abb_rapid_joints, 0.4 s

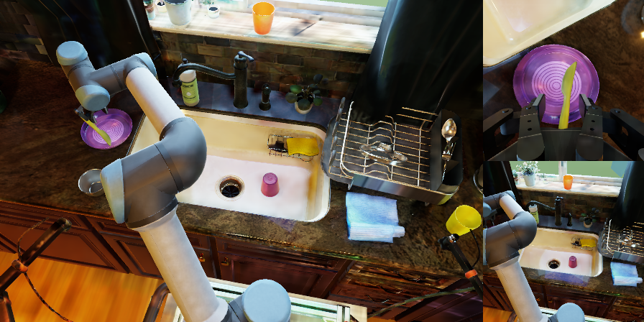R joints -139 -44 55 -107 -89 157, 524 641 141, 7 9 -99, -90 44 -3, 42. Camera -204 27 1118, 54 9 -84, 17 -99 0
MoveAbsJ [-139.0,-44.4,54.9,-106.9,-88.8,157.0], vmax, fine, tool0;
g_MoveTo 42.0;

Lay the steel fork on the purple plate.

MoveAbsJ [-144.4,-61.6,76.1,-110.8,-92.3,139.9], vmax, fine, tool0;
g_MoveTo 41.7;
